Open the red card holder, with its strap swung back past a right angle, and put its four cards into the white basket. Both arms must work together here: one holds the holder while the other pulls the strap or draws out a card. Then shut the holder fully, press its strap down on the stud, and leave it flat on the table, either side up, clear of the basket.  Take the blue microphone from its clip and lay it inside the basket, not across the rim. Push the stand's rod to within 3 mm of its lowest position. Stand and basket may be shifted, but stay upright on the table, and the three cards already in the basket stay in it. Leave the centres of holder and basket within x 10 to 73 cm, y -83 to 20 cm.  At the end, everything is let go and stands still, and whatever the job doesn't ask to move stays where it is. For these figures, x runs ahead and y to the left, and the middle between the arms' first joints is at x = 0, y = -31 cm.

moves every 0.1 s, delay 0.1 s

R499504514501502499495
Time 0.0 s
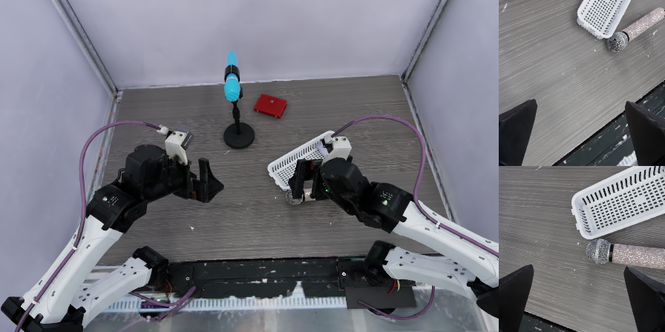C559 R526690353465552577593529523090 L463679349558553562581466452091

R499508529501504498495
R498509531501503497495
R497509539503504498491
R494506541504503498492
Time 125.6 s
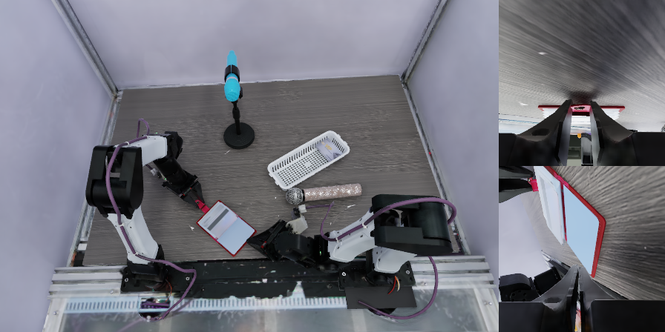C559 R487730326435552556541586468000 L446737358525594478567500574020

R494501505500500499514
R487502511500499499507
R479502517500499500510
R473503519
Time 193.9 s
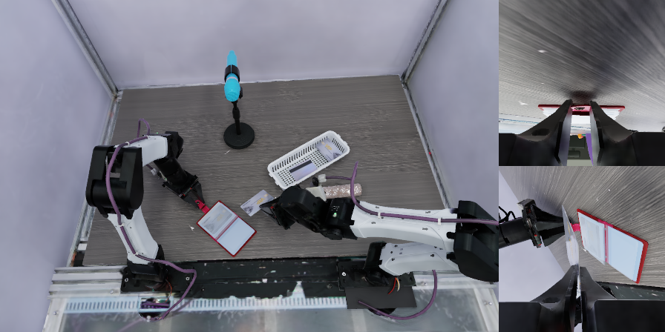C559 R502709348457568559540573444001 L446737358524594478567500574020

R542495541486497489500
R539493542486496491500
R538495543486496491500
R539497543485496491500
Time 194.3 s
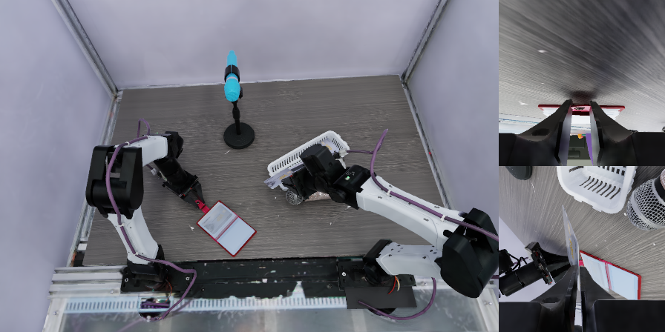C559 R517706365469579553540562433001 L446737358524594478567500574020

R537498541487496492500
R535499540488496494500
R527508530490495496500
R520516523493494498500
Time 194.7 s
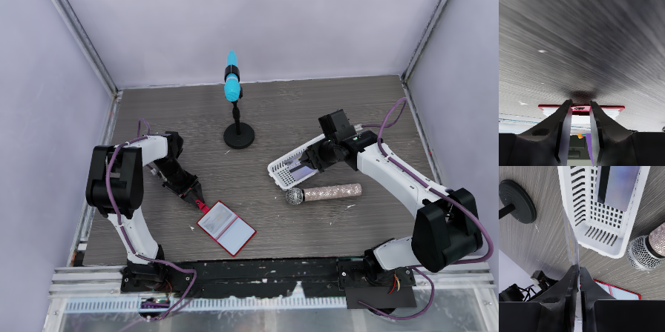C559 R530706381478586546542551425001 L446737358524594478567500574020

R513522515495494500500
R508522513497494501500
R503514512499495502500
R499508509501495503500
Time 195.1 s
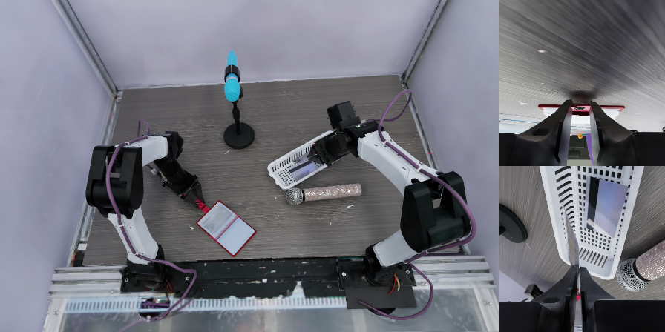C559 R535712384480589541544546423001 L446737358524594478567500574020

R497504506501496503500
R497502504501496503500
R498502504500497503500
R498502504500497503500
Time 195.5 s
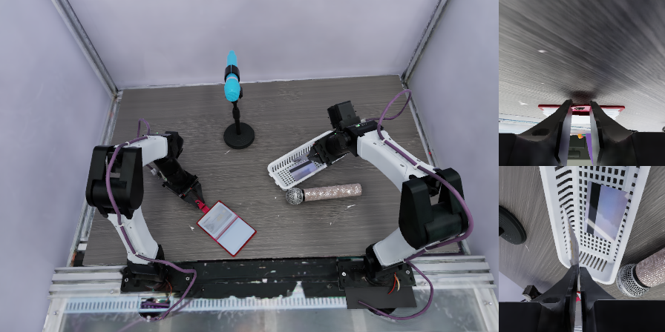C559 R535712385478589541546546424001 L446737358524594478567500574020

R498503503500498502500
R498502502
R498501501
hold
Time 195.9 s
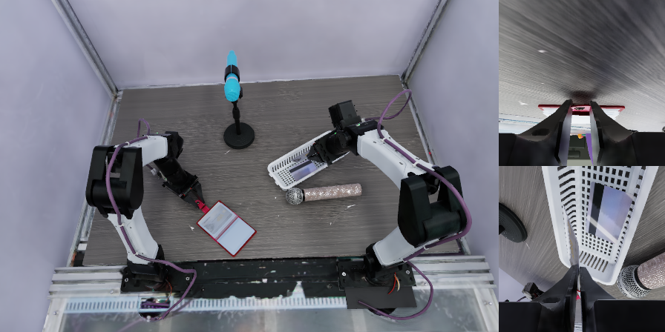C559 R534713385476588541546547425001 L446737358524594478567500574020

hold
hold
hold
R501509500
R501517500
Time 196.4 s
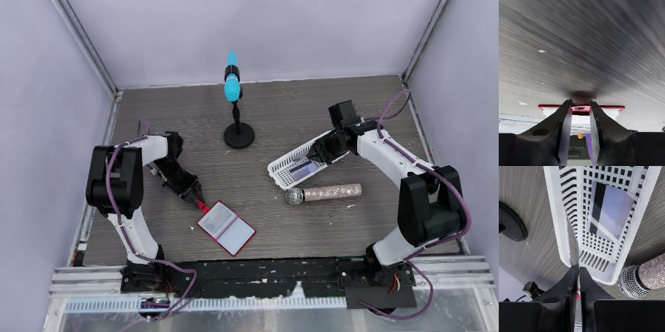C559 R534713385475588541546548425001 L446737358524594478567500574020

R501525500
R500527501
R500519503
R499513505
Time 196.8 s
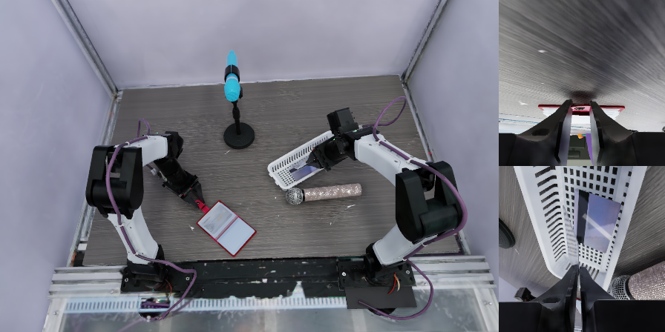C559 R535722384476589538547545424001 L446737358524594478567500574020

R499505506503500501514
R499501506503500501505
R500500504502500501506
hold
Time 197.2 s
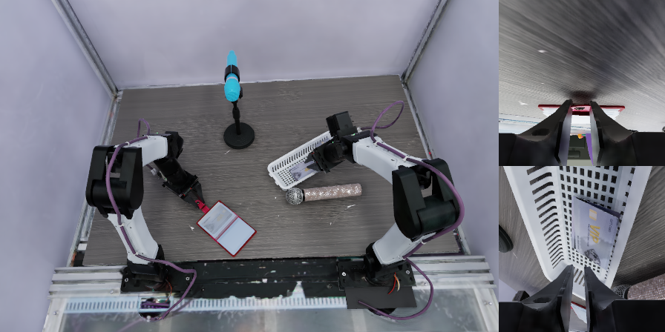C559 R534723385475588540546547425003 L446737358524594478567500574020

R501500501500500500505
hold
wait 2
R500499500500501500506
R500498500500501500506
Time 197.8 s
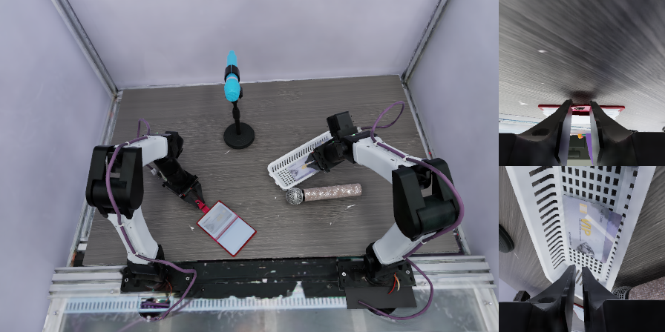C559 R534723385475588540546547425007 L446737358524594478567500574020

R500492500500500500507
R500487500
R497476499500500499506
R494464498
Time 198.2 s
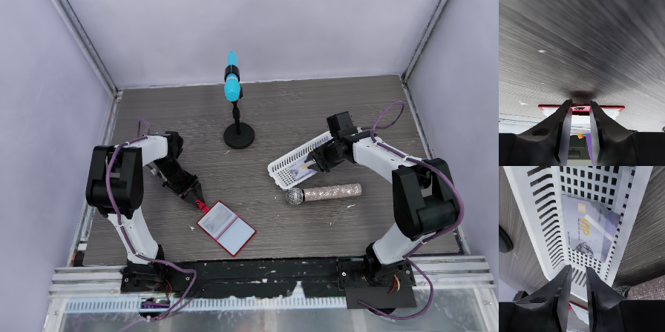C559 R535723385476589539546546424014 L446737358524594478567500574020

R483461494498498498510
R473463486496496496508
R459474476492494493517
R451486468488493490512
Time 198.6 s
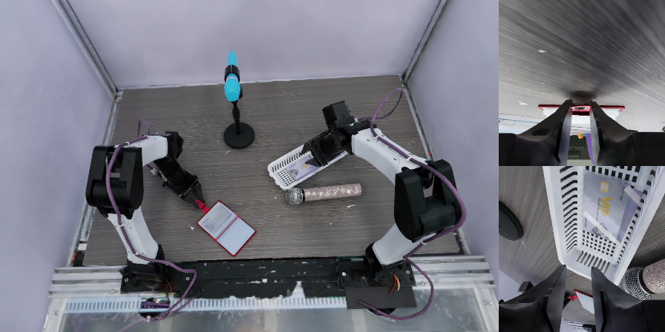C559 R527712384474589538551546427027 L446737358524594478567500574020

R447498464485494487521
R447507463483495484514
R448508462483496483522
R450506463484496483513
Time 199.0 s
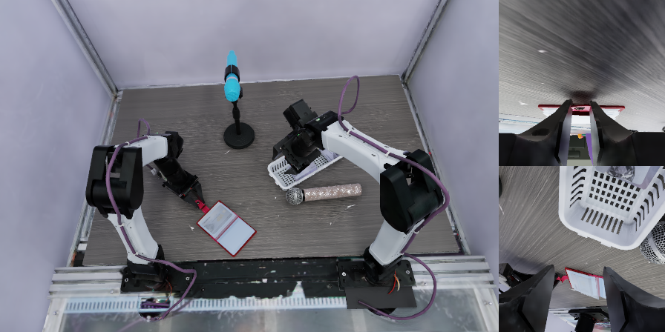C559 R506712375480595523564531430052 L446737358524594478567500574020

R452504464485496483521
R456504463485496483512
R460506463486496483518
R463508462487497483510
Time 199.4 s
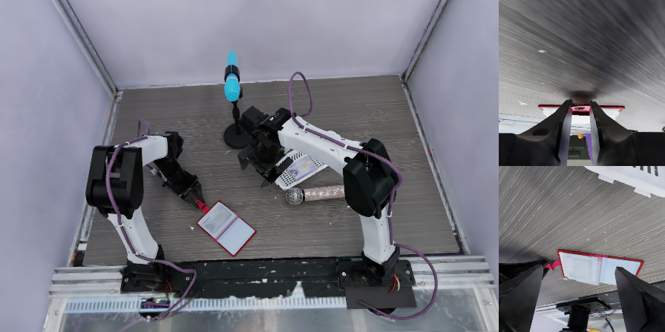C559 R487714367488599509573515434074 L446737358524594478567500574020

R465513459488498483513
R466518456489499483507
R469524454491501483507
R472529454493502484500
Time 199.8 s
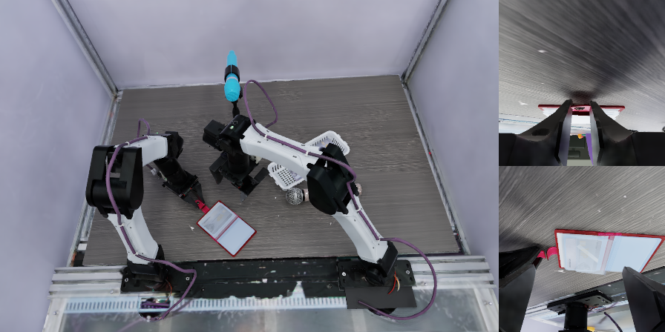C559 R470720357498600500578501438088 L446737358524594478567500574020

R483528461495503486500
R491525469497504488500
R502519481499504490500
R506514490500504493500
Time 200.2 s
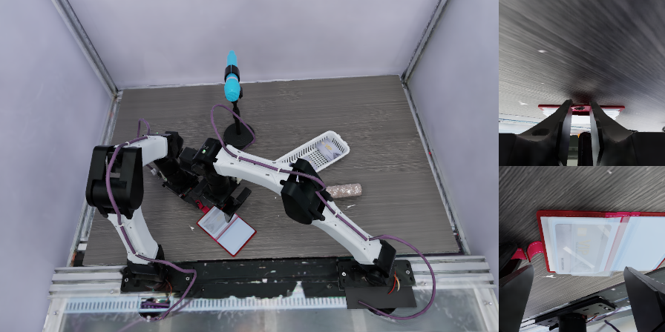C559 R462730346506600495579492439089 L446737358524594478567500574020

R508507496501503494500
R510505496501503495500
R508501497501502496500
R508501497501502496500
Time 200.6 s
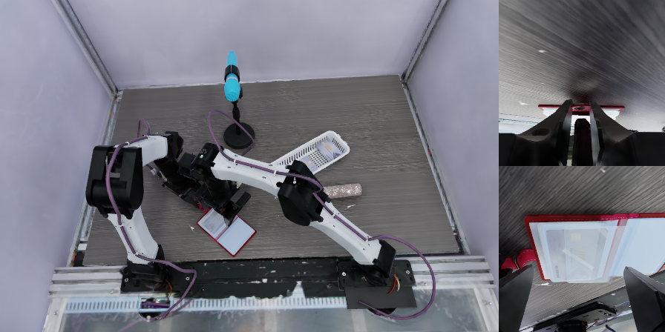C559 R463733346509599494577489438089 L446737358524594478567500574020

R506496498502502497500
R505495498502502497500
R506495498502501497500
R505495498501501497500
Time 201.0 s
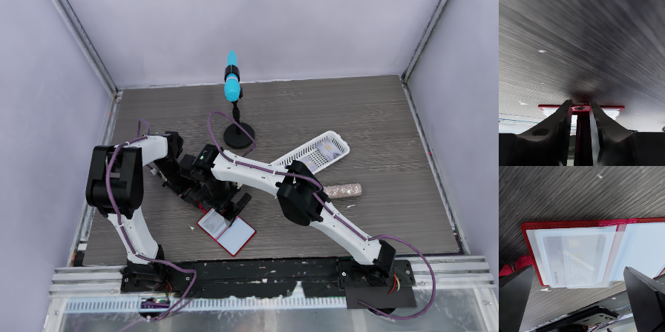C559 R464733346509599495576490436089 L446737358524594478567500574020

R504495498
R504495498
R502495499
R500495499
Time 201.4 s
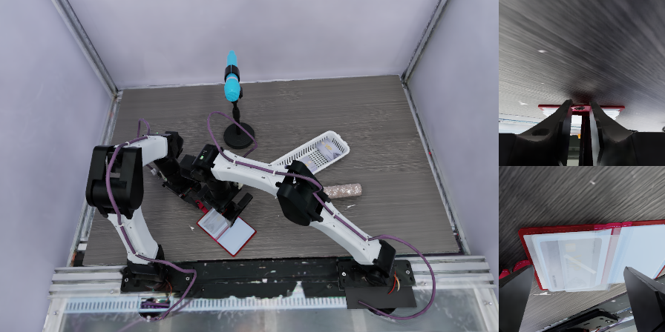C559 R465733346512599495575488435089 L446737358524594478567500574020

R499495500
R498495500
R497495500
R496496501
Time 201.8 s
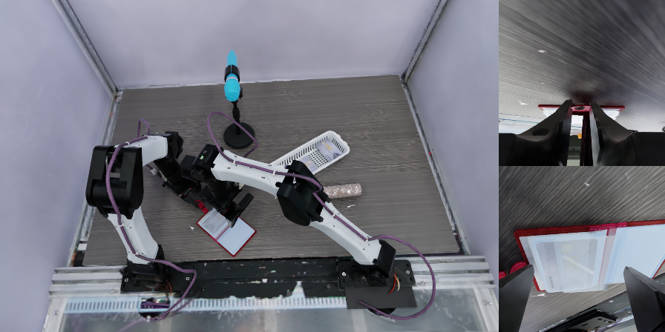C559 R466733346513599495575487435089 L446737358524594478567500574020

R497496501
R498498500
hold
hold
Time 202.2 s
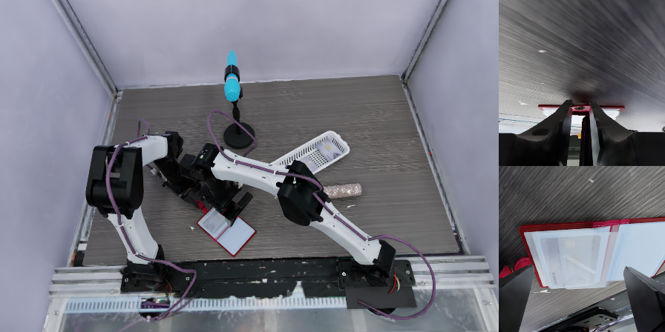C559 R465732346512599496575488435089 L446737358524594478567500574020

R499502499500499501500
R499504498
R499507497500498501500
R500510497500497500500
R499510497
R498509499
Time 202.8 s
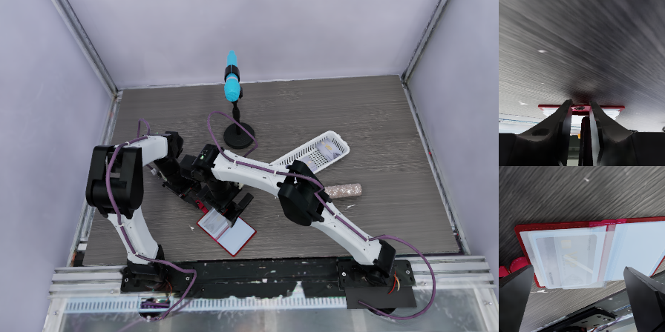C559 R465732345512599496576488436089 L446737358524594478567500574020

R499508499
R500508500
R500507500
R501508500
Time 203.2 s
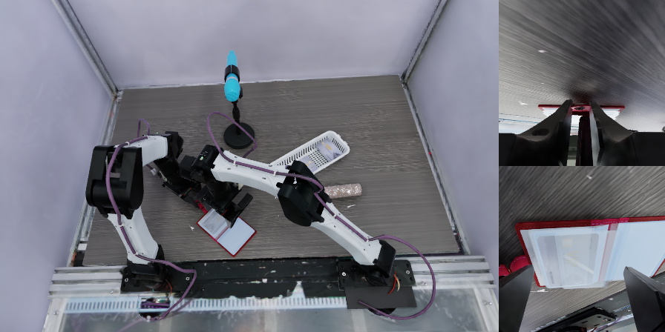C559 R465732345511599496576489436089 L446737358524594478567500574020

R501507500
R501506500
R500503500
hold
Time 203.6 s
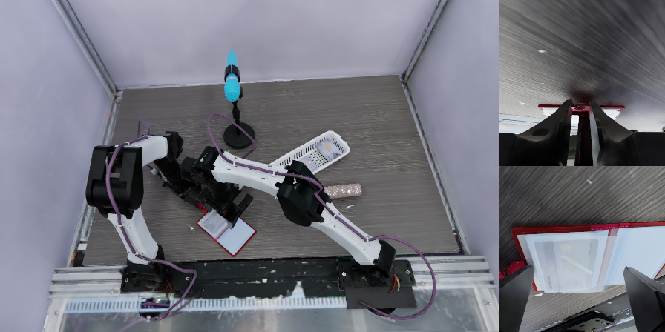C559 R465734345512599496577488437089 L446737358524594478567500574020

hold
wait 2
R502501499
R503501498
R504501497
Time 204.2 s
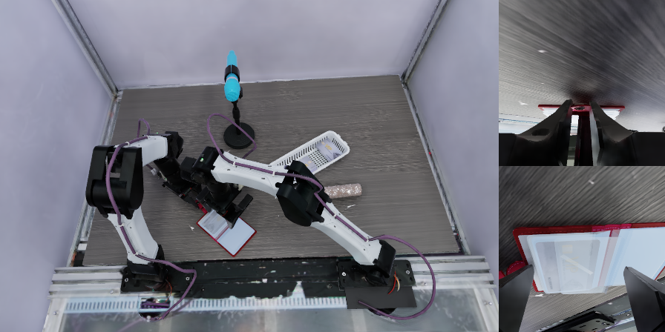C559 R466735345512599496577488437089 L446737358524594478567500574020

R504498496
R505497495
R505497495
R505496495
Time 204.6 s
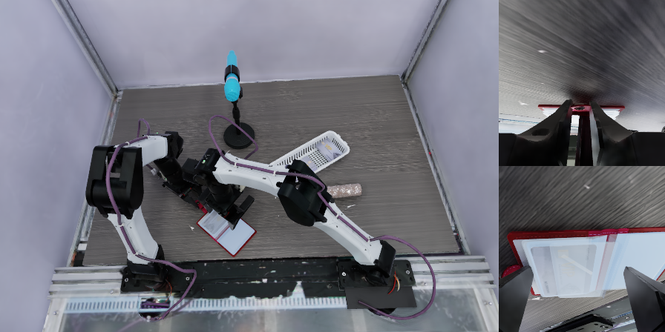C559 R466735345510599497577490437089 L446737358524594478567500574020

R505496495
R505496495
R505496495
R505496495
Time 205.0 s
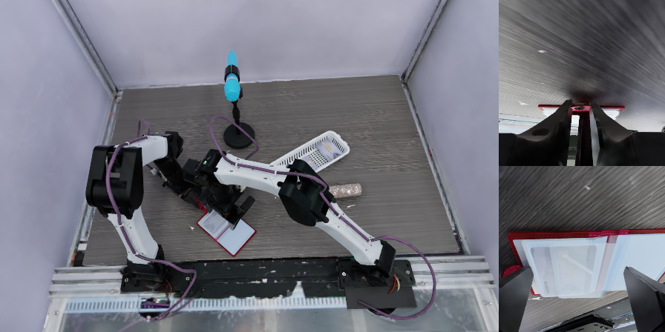C559 R466735345509600498577491437090 L446737358524594478567500574020

R505496495
R504496495
R504496495
R504497495
R504498495
R504498496
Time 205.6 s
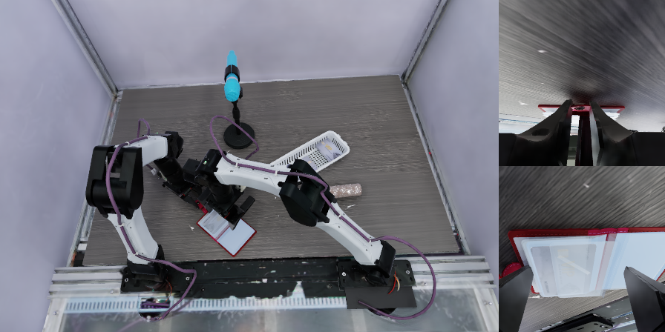C559 R466735345509600498577491437090 L446737358524594478567500574020

R504499496
R504499496
R504500496
R503500497
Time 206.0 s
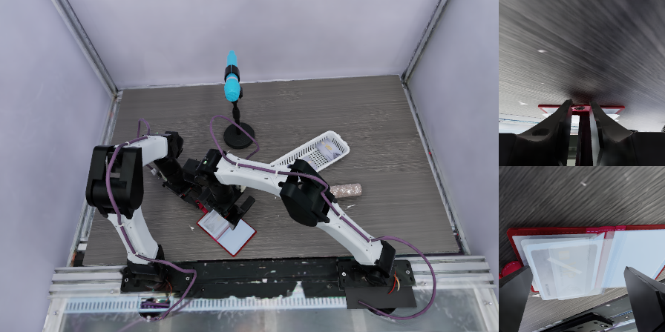C559 R467734344511599498577490437090 L446737358525594478567500574020

hold
R497501502
R492501505501500504500
R493501505501500504500
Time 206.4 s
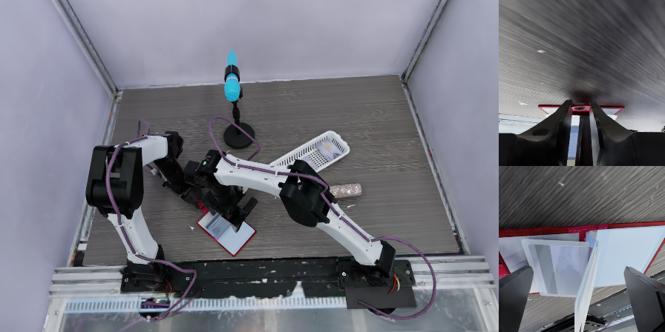C559 R469734342514599495577486437090 L446737358525594478567500574020

R493501506502500503500
R493501506502500503500
R493501505502500503500
R493501505501500503500
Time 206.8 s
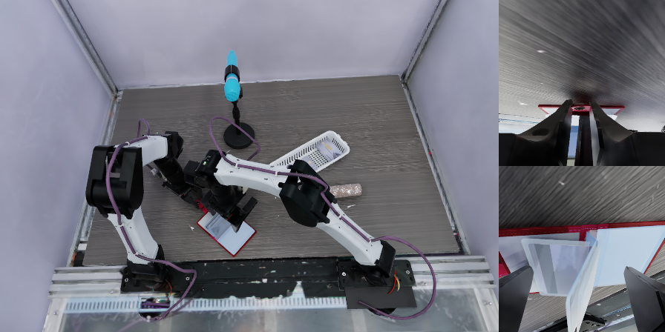C559 R469734342514599495577486437090 L446737358525594478567500574020

R494501504
R495501503
R496501502
R498501502
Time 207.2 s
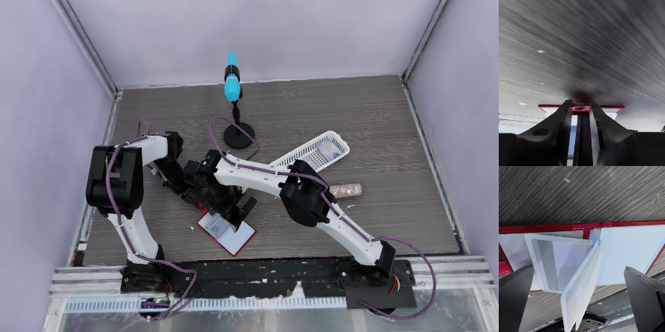C559 R467734342512599495577488438090 L446737358525594478567500574020

R499502501
R501502500
R501502500
R501503500
R501503500
R501496501501500500500
R501489502502500501500
R503479502503500503500
R504470502505500505500
R506461499507500507500
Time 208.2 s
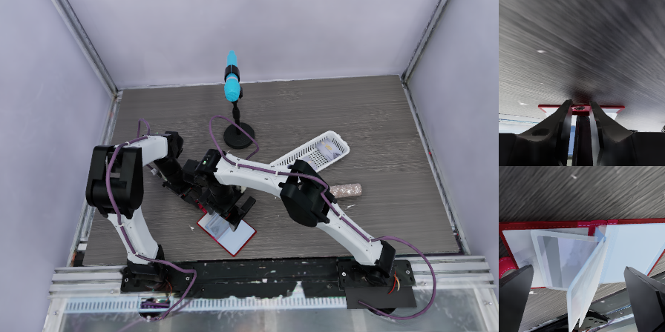C559 R467732343510599496578490438090 L446737358525594478567500574020

R509455496508500508500
R513464494506501506500
R513477494504501503500
R513490493
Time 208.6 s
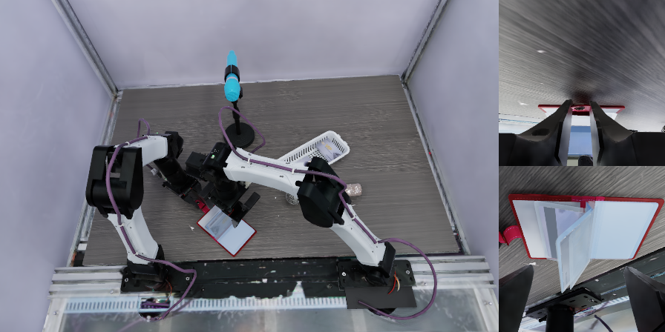C559 R470720342503600501578498438090 L446737358525594478567500574020

R510498494
R510499495
R509495495502501499500
R509492495
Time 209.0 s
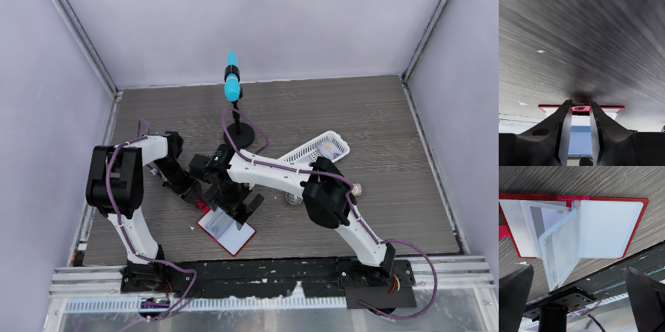C559 R472721340505600500578496438090 L446737358525594478567500574020

R509491494
R510493494
R508494497
R505495499502502500500
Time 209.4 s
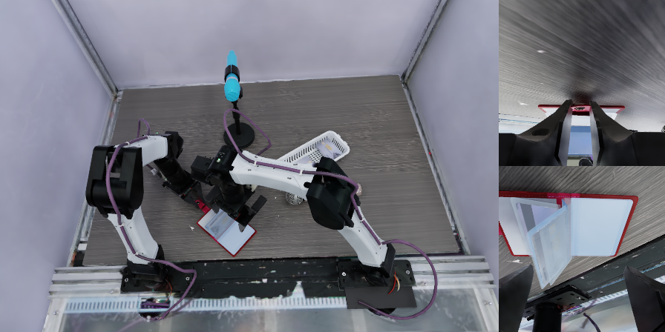C559 R474720338505600500579496439090 L446737358525594478567500574020

R504496500502502500500
R504497500502502500500
R504496500502502500500
R504496501
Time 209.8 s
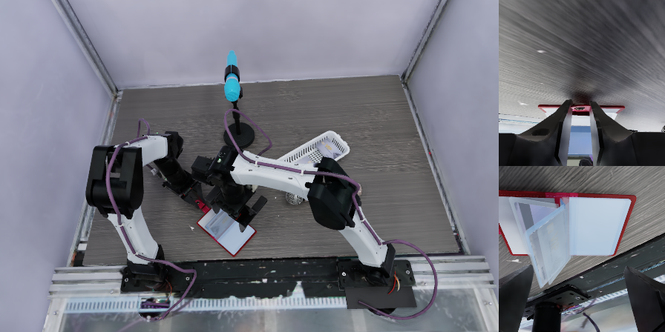C559 R474720338505600500578496438090 L446737358525594478567500574020

R502496501
R501498501
hold
R500502500
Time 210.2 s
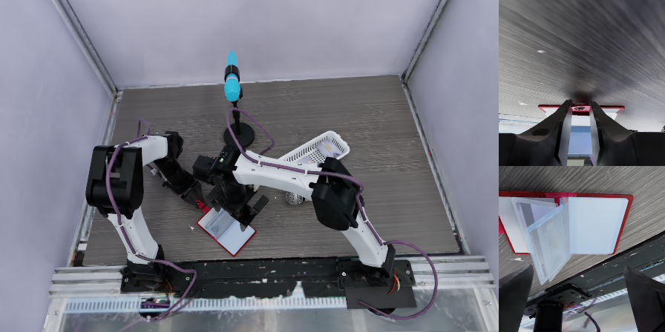C559 R475719338505600502577497437090 L446737358525594478567500574020

R500502500
R500502500
R500502500
R500502500
R500502500
R500502499
R500502500
R500502500
R500502500
R500502500
R500502499
hold
R500502500
R501502499
R501502499
R501504499
R501505499
R501506499
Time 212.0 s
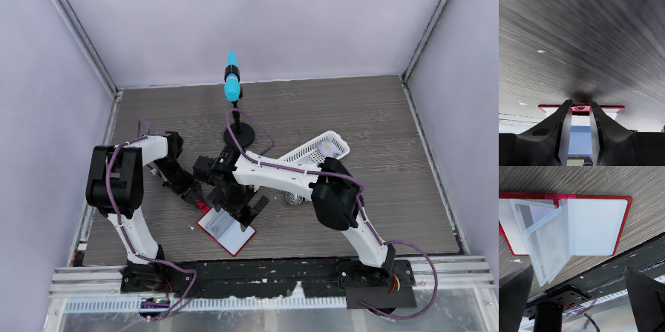C559 R475720338505600501577497437090 L446737358525594478567500574020

R500507499
R499506500
R498506501
R497506501
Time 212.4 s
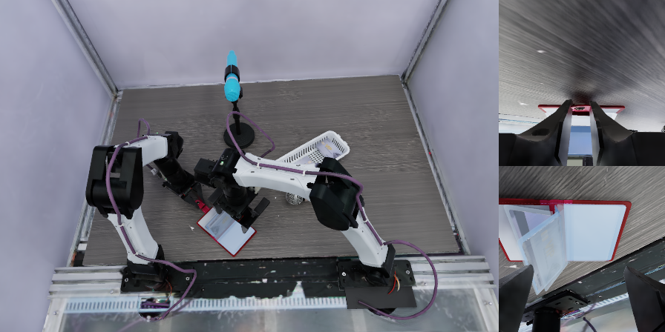C559 R476722338506600501577496437090 L446737358525594478567500574020

R497506501
R497507502
R497508502
R498507501
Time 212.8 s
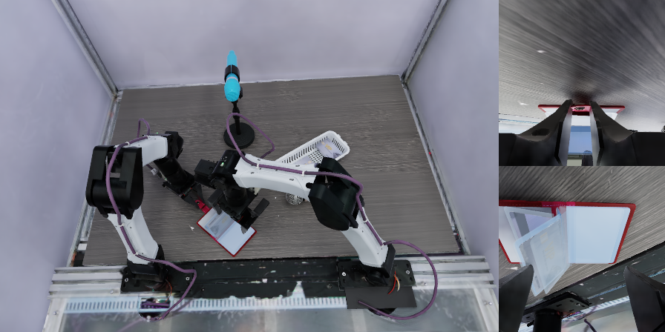C559 R475723338505600502577498437090 L446737358525594478567500574020

R498506501
R500506500
R500506500
R500506500
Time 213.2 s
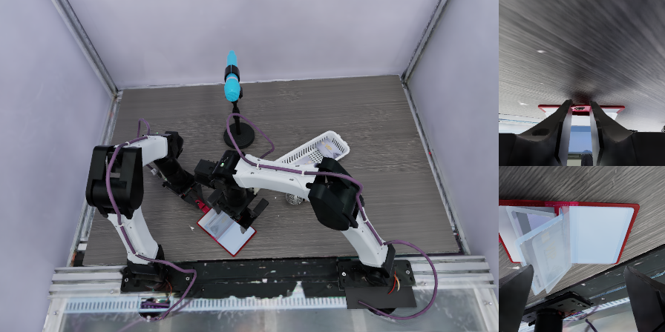C559 R474723338504600502578498437090 L446737358525594478567500574020

R500505500
R500505500
R500503500
hold
hold
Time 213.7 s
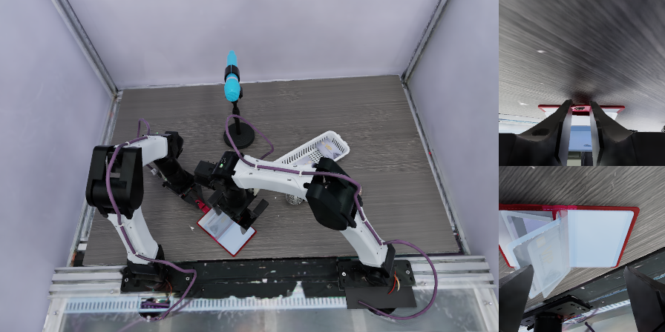C559 R475725338505600501577497437090 L446737358525594478567500574020

hold
R504500497
R509500493
R516501487
R519496484500500501500
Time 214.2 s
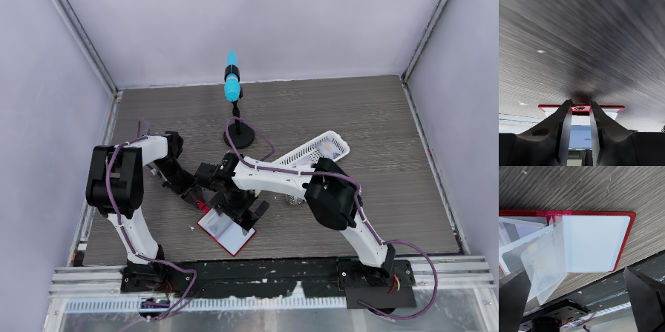C559 R478729337509600500577493437090 L446737358525594478567500574020

R520489481500500502500
R519485480499501502500
R520488480498502501500
R521493479496502498500
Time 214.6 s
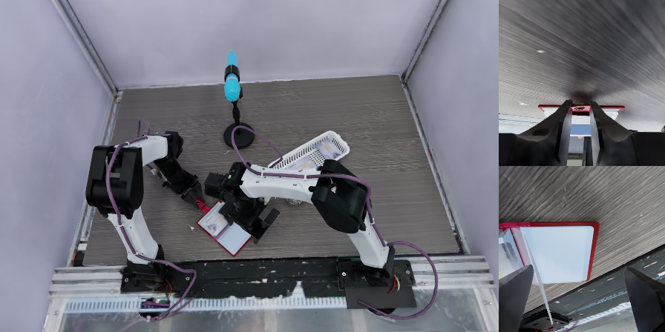C559 R485730331512599499578490438090 L446737358525594478567500574020

R516493483497502499500
R509490488498502501500
R501478495501502505500
R495467500503501509500
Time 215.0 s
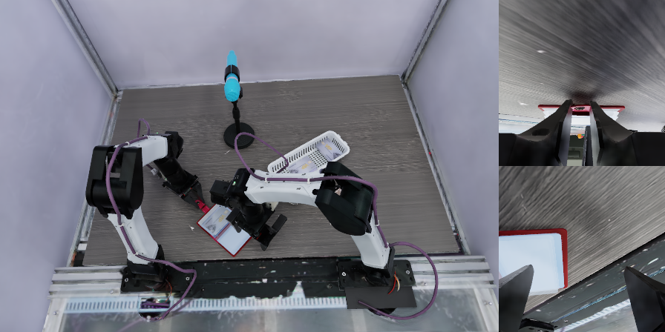C559 R489731327515599496577486438090 L446737358525594478567500574020

R487459506506501512500
R482455511508501514500
R475460517509501513500
R473467521508501511500
